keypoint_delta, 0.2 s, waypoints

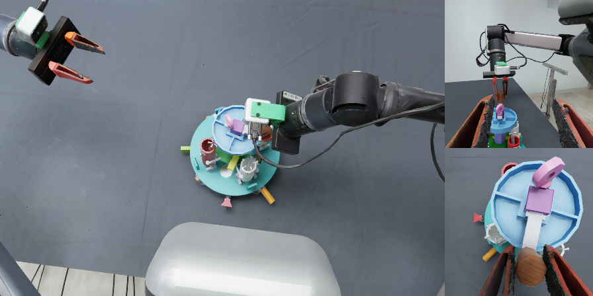R 84 743 236, -49 87 7, 12 -2 99, 21. L -212 604 305, 90 -13 -40, -41 -1 -91, 46. Camera 1027, 0 96 26, 100 0 0

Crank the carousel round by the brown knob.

R492501489499498507496499487 L500500500499500496502500504
